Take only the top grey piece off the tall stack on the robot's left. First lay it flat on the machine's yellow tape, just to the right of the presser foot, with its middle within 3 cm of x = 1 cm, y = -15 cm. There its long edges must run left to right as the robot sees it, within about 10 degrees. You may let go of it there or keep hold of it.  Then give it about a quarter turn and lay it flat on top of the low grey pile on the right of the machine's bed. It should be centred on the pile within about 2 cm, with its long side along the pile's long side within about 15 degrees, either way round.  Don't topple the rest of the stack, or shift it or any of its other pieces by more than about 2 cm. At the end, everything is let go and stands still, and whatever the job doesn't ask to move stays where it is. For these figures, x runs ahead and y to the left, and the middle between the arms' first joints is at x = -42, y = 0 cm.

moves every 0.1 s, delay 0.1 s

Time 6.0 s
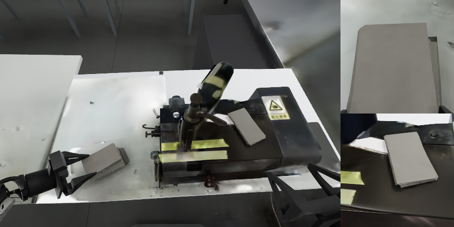C561 R561585264482547587598504519088e566568109 L439630276568558544553503415062e387569148

hold
hold
L500500500500500500507
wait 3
R494500498498496499500 L500494500
R488500496496492499500 L500488500
R479499495495487498500 L502477497500501500500
R473498494493483497500 L504468495500502500500
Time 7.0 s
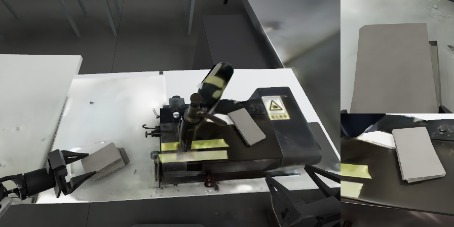C561 R558585263476550583597504525088e570567110 L439627276568558545553503415062e386568148

R469499493493481496500 L508465490500507500500
R472497494494482496500 L511467488500510500500
R471499493494482496500 L512470486500511501500
R470499494494481495500 L515471484500511501500
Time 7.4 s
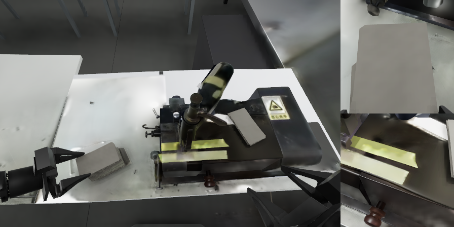C561 R546585260459559569588505548088e586567116 L443613273572558538544503410062e381564147

R470499494495481495500 L519474481500511501500
R472498496497481495500 L520477481500511500500
R472499496498481495500e545494543 L523481478500511500500
R471500496498480495500e543493547 L524483479500511501500
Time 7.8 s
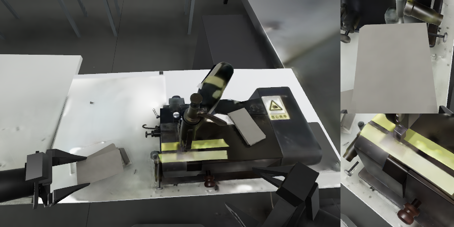C561 R533584257446566552572505570088e602566129 L450603266577559526530504405062e376560149

R470500496498479496500 L527485479500511501500
R470500497499480497500 L528488480500511500500
R472499499501481497500 L528489483501511500500
R471500500501481498500 L529490484501511501500
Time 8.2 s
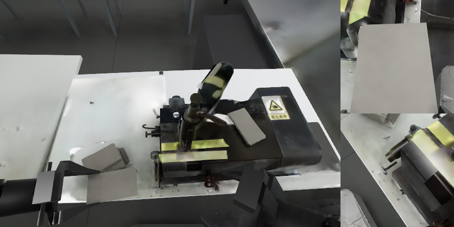C561 R519585253436570532549505587088e614565147 L462598256580559513514503401062e374559150

R470500501501480499500e515497554 L525493488501508500500
R468501502502479499500e510498557 L521494493501504500500
R466501501502477499500e504500560 L511497498
R462502502502475499500e497502563 L505498500
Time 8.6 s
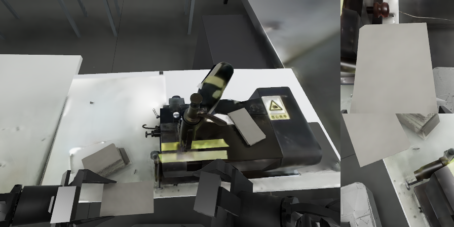C561 R508585251430570516527505596088e618565164 L471597251580559506505504400062e374560153

R461503503501475500500e491504563
R463503504501477500500e488505560
R466502505502480500500e486505554
R475500505502486500500e488504539
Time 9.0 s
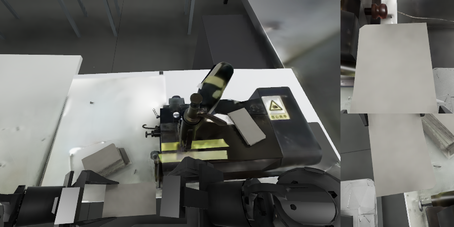C561 R498587250429570500505505600088e617566179 L472597251580559506504503400062e374561154

R480500506501492500500e488505526
R486500506
R489501502
R490503498
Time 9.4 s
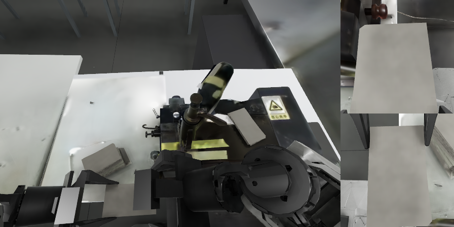C561 R491587252429570494495503600088e612568189 L472597251580559506504503400062e374561154

R491503500
R492502501
R492502501
R492502500
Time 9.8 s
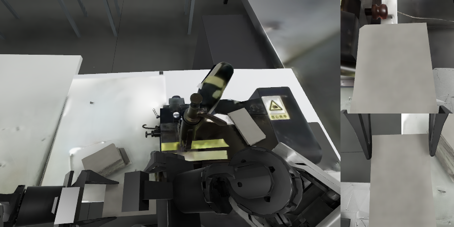C561 R487587252429570493494504600088e610569190 L472596251580559506504503400062e374561154

R495501500
R498501500
hold
hold
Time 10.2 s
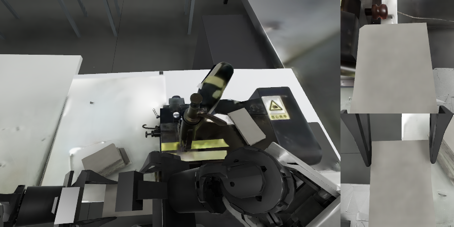C561 R486587252429570493494504600088e608570190 L472596251580559506504503400062e374561154

R495506500500500500493
R491511500500500500493
R492508500500499500495
R495507499
R497508501
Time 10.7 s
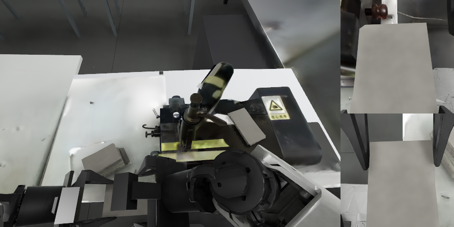C561 R484591252429570493494505600082e607571190 L472596251580559506504503400062e374561154

R497509500
R497509499
R497507499
R498508499
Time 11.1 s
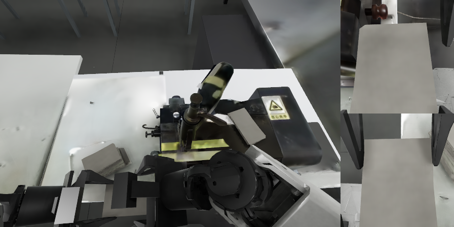C561 R483593252429570493494504600082e606571190 L472596251580559506504503400062e374561154

R498509498
R498507498
R499504498
R499501498
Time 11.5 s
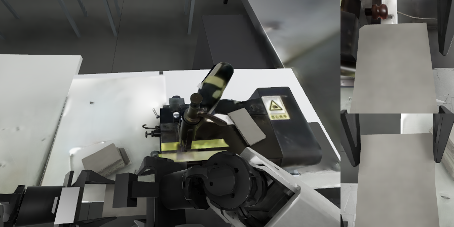C561 R483596252429570493494504600082e606572190 L472596251580559506504503400062e374561154

R499501499
R499501499
R499501498
R499501498
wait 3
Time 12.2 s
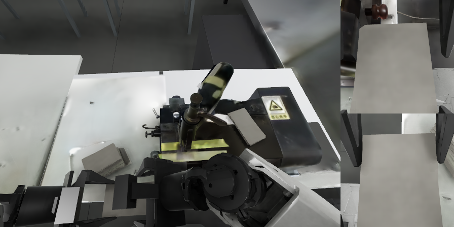C561 R482596252429570493494504600082e605572189 L472596251580559506504503400062e374561154

hold
R500502500
R500504500
R500503500500500500475
R500501500500500500475
R500500500500500500488
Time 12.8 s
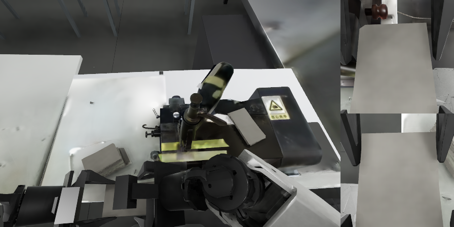C561 R482597252429570493494504600066e605572189 L472596251580559506505503400062e374561154

hold
hold
hold
R500500500500500500506
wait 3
L500500500500500500520
L500500500500500500520
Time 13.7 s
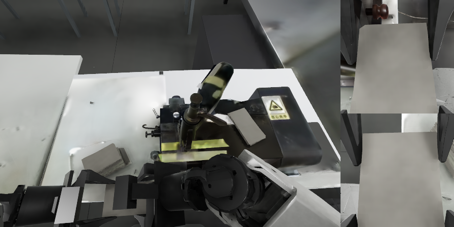C561 R482597252429570493494504600062e605572189 L472596251580559506505504400065e374561154

L500500500500500500512
hold
hold
hold
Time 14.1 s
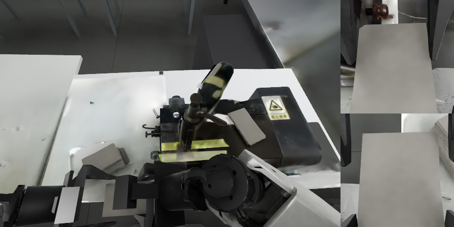C561 R482597252429570493494504600062e606572189 L472596251580559506505504400080e374560154

hold
R511500501 L492498501
R521500501 L484496502
R533502501499500498500 L475496502
R540502503 L472497500
R537500502 L474498498
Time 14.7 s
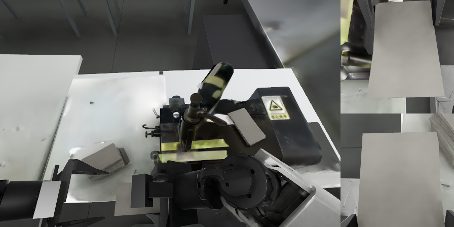C561 R490597253430571493494504600062e611569187 L465593254580559507505505400080e371558153

R537501502500501498500 L474498499
R537502500 L472498499
R535501500 L473499500
R536502503 L473499500
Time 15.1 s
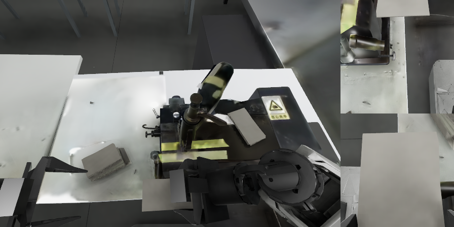C561 R504597254431572494495503600062e621562183 L455591254580559507505505400080e367552152

R537501504499500498500 L473497500
R536501504 L474498500
R536502507 L478499500
R537502509 L481500499
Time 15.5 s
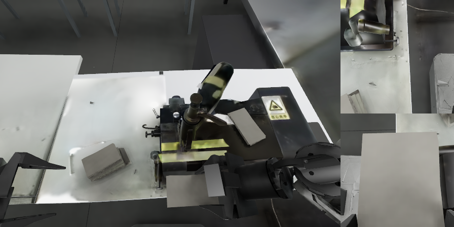C561 R517597257431572494494503600062e629555181 L444588256580559507505505400080e363548150

R535503509499500498500 L484500498
R532502515 L491501498
R529502520 L497502498
R527502523500501499500 L500502498
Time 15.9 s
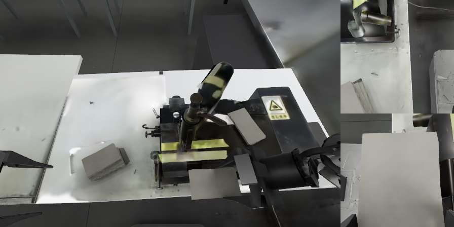C561 R531599261433573492494505600062e634549180 L439588256580560507505505400080e361546149

R517502528 L500502498
R508503527 L500502498
R503502527501501499500
R499503520
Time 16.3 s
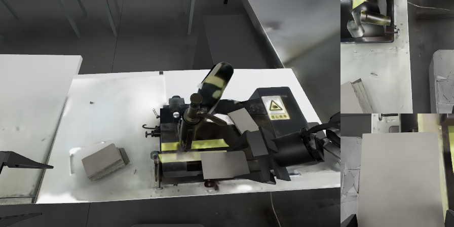C561 R538600272433574494496504600062e634549184 L439588256580560507505505400080e361545149

R499502513e491509507
R497502510e491509505
R496505507
R497505506
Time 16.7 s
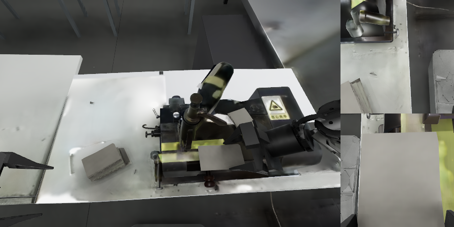C561 R536602276434575494496504600062e630552187 L439588255580560507505505400080e361545149

R497503507
R497504506
R496504505
R497504505
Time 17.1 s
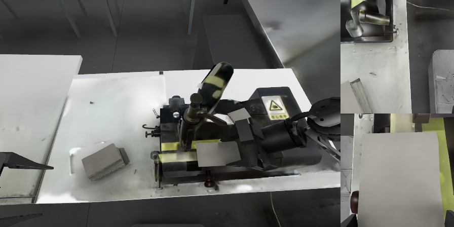C561 R535604278434575494496504600062e628554189 L439588255580560507505505400080e361545149

R498502503
R499500502
hold
hold
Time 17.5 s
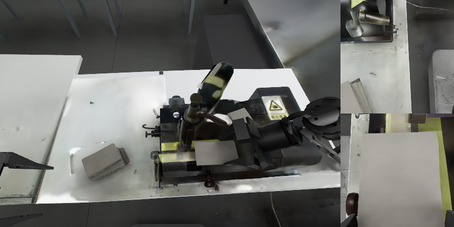C561 R535605279434575494496504600062e627555190 L439588255580560507505505400080e361545149

hold
R500502500
R500505500
R500507500
R499507500
R499507500
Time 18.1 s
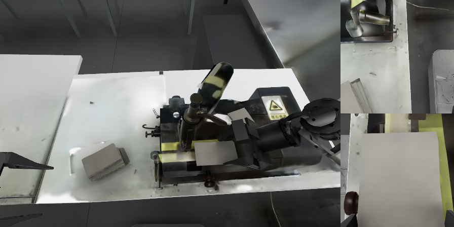C561 R535607279434575494495504600062e627555190 L439588255580560507505505400080e361545149

R500507500
R500507500
R500507500
R500508500
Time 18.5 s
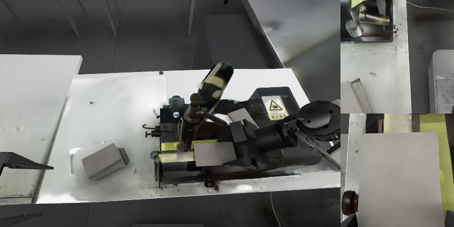C561 R535609279434575494495504600062e626556190 L439588255580560507505505400080e361545149

R500508500
R500507500
R500500500500500500500
hold
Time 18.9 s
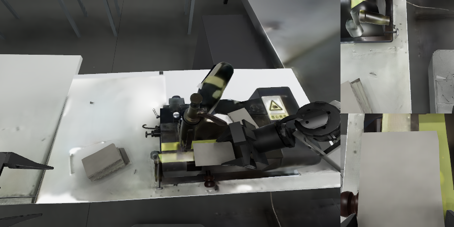C561 R535610280433574494494503600062e626556190 L439588255580560507505505400080e361545149

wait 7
R500489500
R500478500
R505478501500506500500
R511482501500512501500
R517489503499517501500
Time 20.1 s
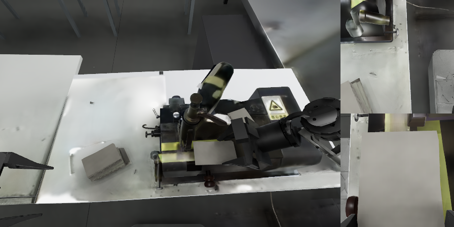C561 R535604280433574498500503600062e627555188 L439588255580560507505505400080e361545149

R517496499497518500500
R516498502497519500500
R514497503498519501500
R513496506499519502500
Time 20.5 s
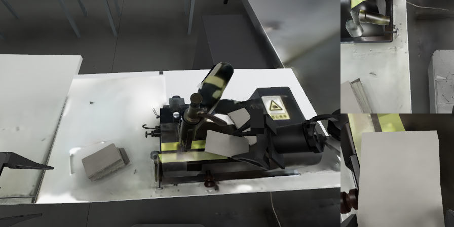C561 R543601283435575515528505596062e630554180 L439588255580560507505505400080e361545149

R512498506498519502500
R510500505498519502500
R510499507498519502500
R510499508499519503500
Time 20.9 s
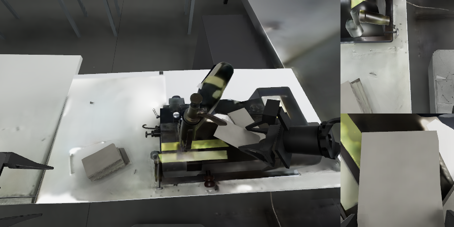C561 R549600287442575532554506584062e626558172 L439588255580560507505505400080e361545149

R510499509499519503500
R509501508499519503500
R509501509499520503500
R509502510499520504500e472520488
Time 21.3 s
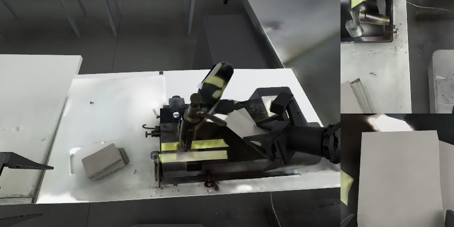C561 R556601292452574547575507565062e617566165 L439588255580560507505505400080e361545149

R507503509499518504500e474517491
R505501505499511502500
R505502505500510501500
R503504505501510502500
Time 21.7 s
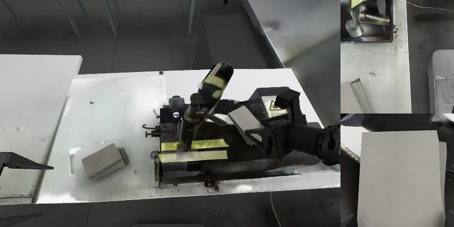C561 R559602296462574555588510547062e608572161 L439588255580560507505505400080e361545149

R503505504500510502500e486508495
R499506501500505502500e500500498
R502505501
R504505501
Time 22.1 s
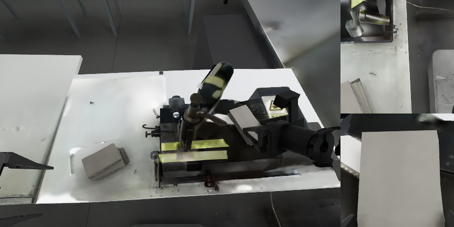C561 R559604297466573560592511538062e603575160 L439588255580560507505505400080e361545149

R502507500
R500504499e515492503
Re515492503
R504498501
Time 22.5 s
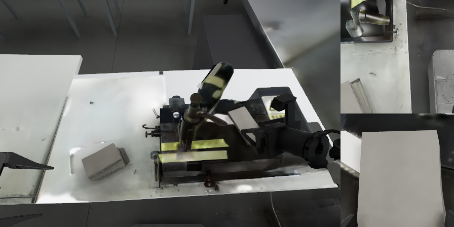C561 R558607296466573559592512538062e605574160 L439588255580560507505505400080e361545149

R505496503
R501498502
hold
hold
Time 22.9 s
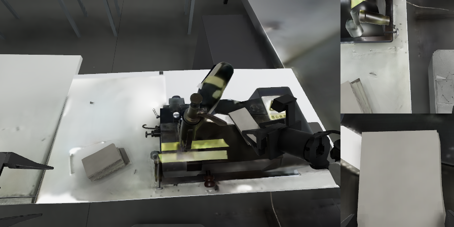C561 R559607296467573559592511538062e607572160 L439588255580560507505505400080e361545149

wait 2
R501499500500500500519
R500499500500500500519
R500499500500500500513
hold
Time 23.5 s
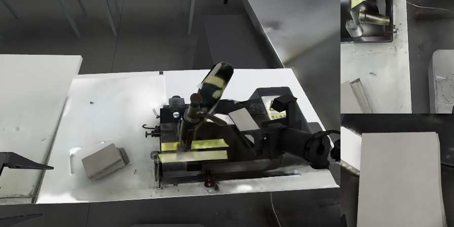C561 R559607296467573559592511538078e607572160 L439588255580560507505505400080e361545149

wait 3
R500494500
R501489499
R504479491
R506472483e523483490
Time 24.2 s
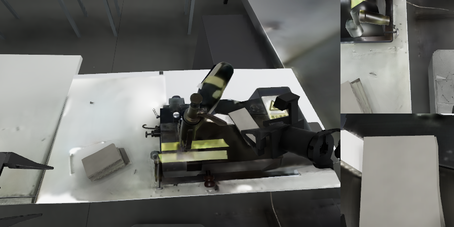C561 R560603296466573559592512538078e608571159 L439588255580560507505505400080e361545149

R509476474e532475482
R514481469
R512491477
R503500484e520482491
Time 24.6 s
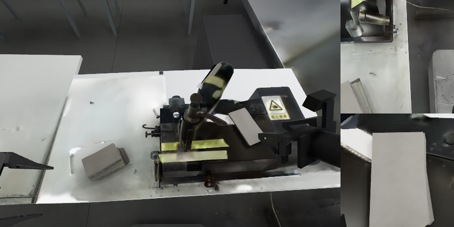C561 R565592289467572561592510538078e617564154 L439588255580560507505505400080e361545149

R497501489e523480498
R505499492
R506497494
R503498493e519481499
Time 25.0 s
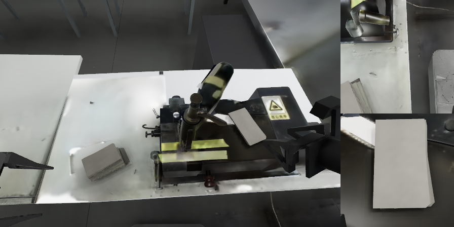C561 R565592285467573559592511538078e624558152 L439588255580560507505505400080e361545149

R500501493e518482501
R502502496
R502501499
hold
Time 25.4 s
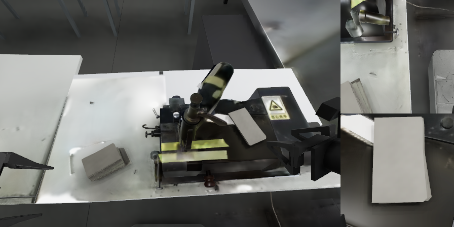C561 R566591284467573559592511538078e628554152 L439588255580560507505505400080e361545149

hold
R499502499
hold
hold
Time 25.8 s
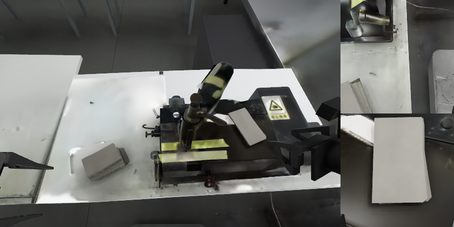C561 R566591284467573559592511538078e628554152 L439588255580560507505505400080e361545149

hold
hold
hold
hold
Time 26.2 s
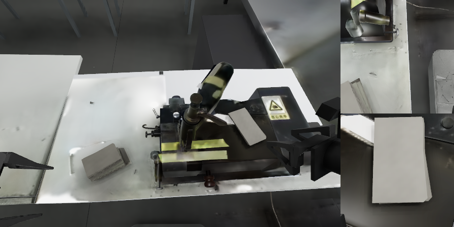C561 R566591283467573559592511538078e628554152 L439588255580560507505505400080e361545149

hold
hold
hold
hold
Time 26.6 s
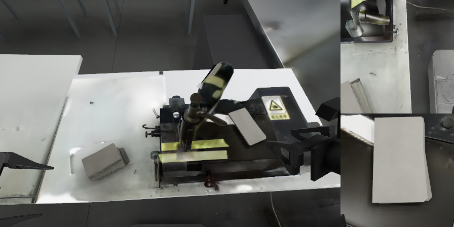C561 R566591283467573559592511538078e628554152 L439588255580560507505505400080e361545149

done
